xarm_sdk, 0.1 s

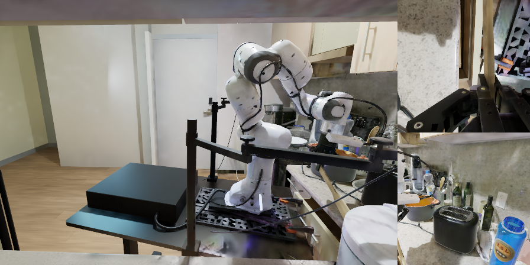R 269 83 302, -16 -6 -98, -96 -22 17, 9. Camera -57 -921 687, -23 94 -23, 97 24 0
arm.set_servo_cartesian([269.2, 83.3, 302.1, 170.1, -1.2, -76.8])
arm.set_gripper_position(83)

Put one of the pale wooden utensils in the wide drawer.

arm.set_servo_cartesian([258.4, 87.1, 235.2, 171.0, 1.5, -73.8])
arm.set_gripper_position(0)
